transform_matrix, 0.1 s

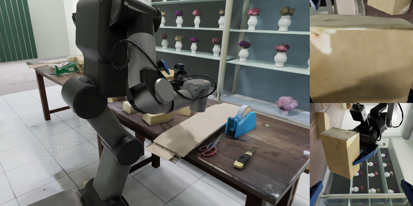R 285 -65 235, 30 96 0, 0 0 100, 101. L 365 106 180, 8 -85 -52, -1 52 -85, 87. Camera -419 -903 514, 54 77 -36, 82 -57 0
right matrix: -0.955 -0.002 0.296 0.285 0.296 0.003 0.955 -0.065 -0.003 1.000 -0.002 0.235; gripper: 0.101
left matrix: -0.997 -0.012 0.075 0.365 -0.070 0.525 -0.849 0.106 -0.029 -0.851 -0.524 0.180; gripper: 0.087

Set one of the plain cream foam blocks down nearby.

right matrix: -0.955 -0.002 0.296 0.285 0.296 0.004 0.955 -0.065 -0.004 1.000 -0.003 0.236
left matrix: -0.997 -0.001 0.071 0.378 -0.050 0.728 -0.683 0.130 -0.051 -0.685 -0.727 0.155; gripper: 0.083
